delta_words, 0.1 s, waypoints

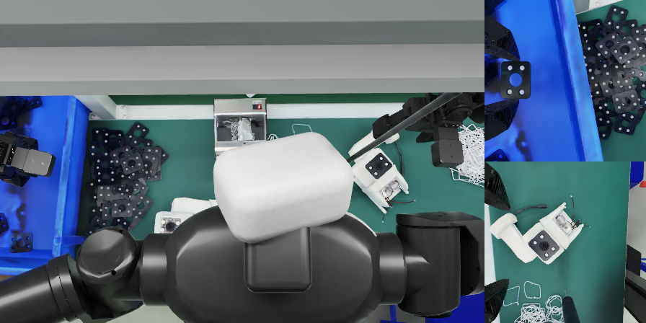R 350 1075 221, -15 97 -18, -99 -14 4, 92. L -495 1109 172, 0 100 0, -25 0 -97, 53. Camera 1270, 0 99 16, 100 0 0

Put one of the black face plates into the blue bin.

R left 25 down 21 near 39 tipaway 12 ccw 40 tipright 4 L down 1 near 1 cw 1 close 10
